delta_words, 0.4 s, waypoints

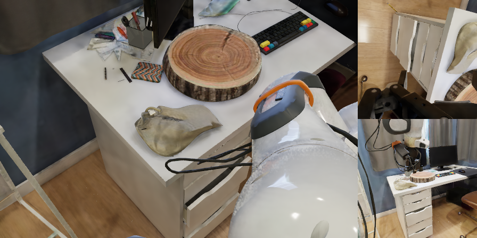R 200 692 451, -29 89 37, -71 -45 54, 88. Camera 950, 0 77 64, 100 0 0

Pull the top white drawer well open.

R right 14 down 153 away 81 tipaway 13 cw 1 tipleft 16
